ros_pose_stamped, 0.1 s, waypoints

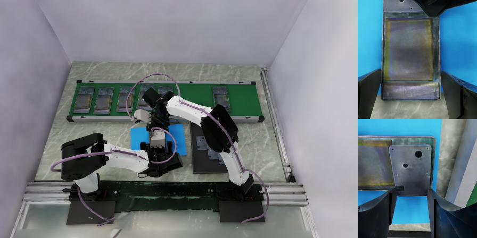R 289 34 37, -2 28 -96, 100 6 0, 44. L 183 50 23, 81 5 -58, 6 -100 -1, 80. Camera -181 -15 962, 49 -3 -87, -1 -100 3
right_pose: {position: {x: 0.2888, y: 0.0341, z: 0.0372}, orientation: {x: -0.677, y: -0.722, z: -0.100, w: 0.104}}
right_gripper: {position: 0.0440}
left_pose: {position: {x: 0.1827, y: 0.0505, z: 0.0233}, orientation: {x: -0.888, y: -0.022, z: -0.459, w: 0.018}}
left_gripper: {position: 0.0803}

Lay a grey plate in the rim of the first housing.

right_pose: {position: {x: 0.2882, y: 0.0352, z: 0.0303}, orientation: {x: -0.685, y: -0.713, z: -0.104, w: 0.106}}
right_gripper: {position: 0.0375}
left_pose: {position: {x: 0.1807, y: 0.0504, z: 0.0224}, orientation: {x: -0.888, y: -0.020, z: -0.459, w: 0.019}}
left_gripper: {position: 0.0619}
